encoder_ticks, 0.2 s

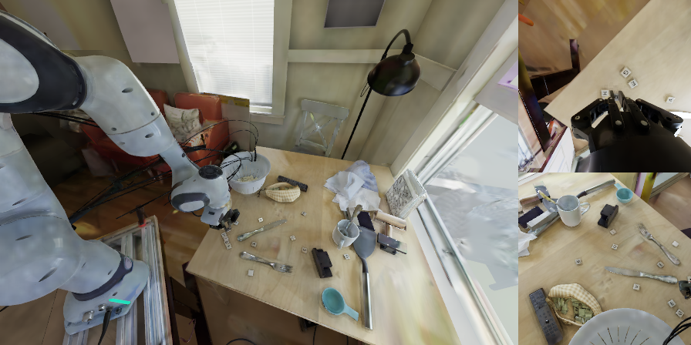R joints 21 17 -10 -157 23 173 80, 377 38 37, 0 0 -100, 100 0 0, 17. Camera 330 -358 709, 35 64 -68, 87 -49 -2
2287,2239,1931,263,2306,4012,2957,17

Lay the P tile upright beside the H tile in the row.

2283,2247,1965,248,2334,4036,2957,0
